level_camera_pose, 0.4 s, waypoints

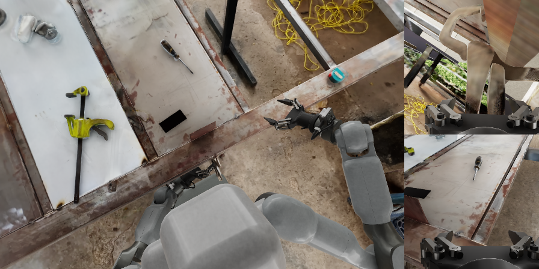R 262 965 384, -64 58 51, 62 -1 78, 89. L 44 1261 268, 73 -13 67, 51 -56 -66, 89. Camera 1103, 0 96 28, 100 0 0
R565741346436558551562499578089 L511815317573487567551444434089

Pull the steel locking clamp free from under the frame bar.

L512815318573487567551445434089
